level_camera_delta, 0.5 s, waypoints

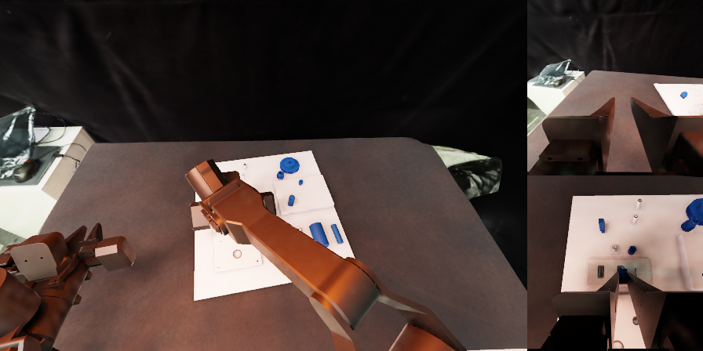R -70 506 262, -9 86 51, 99 0 17, 9. L -341 418 168, -20 31 93, 98 0 21, 23. Camera 556, 1 81 59, 100 -1 0

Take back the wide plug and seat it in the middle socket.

R499502508499500500493 L500500500501500500501
